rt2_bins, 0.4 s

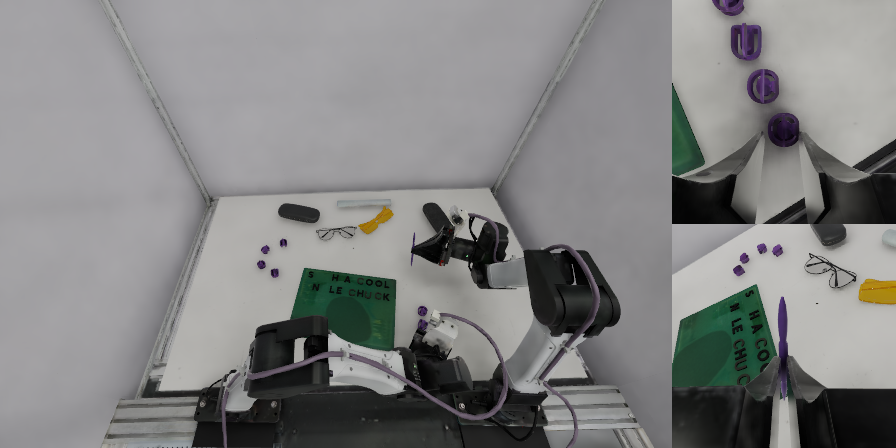R 371 -156 138, 38 92 -6, 87 -37 -32, 6. L 114 -153 34, 66 -39 -65, -51 -86 0, 31. Camera -115 52 825, 64 3 -76, 1 -100 -3

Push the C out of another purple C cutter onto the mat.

0 128 128 128 128 128 128 255 127 131 142 128 132 129 128
